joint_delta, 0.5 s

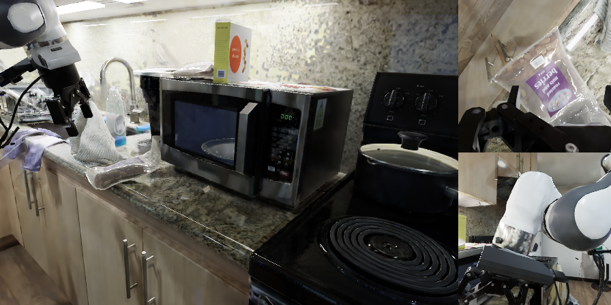R joints 24 6 9 -123 -7 149 80, 540 337 169, 30 14 -94, 61 73 30, 88. Camera 333 -433 336, 65 70 -29, 74 -67 5

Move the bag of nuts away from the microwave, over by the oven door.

R483510488461549545549500
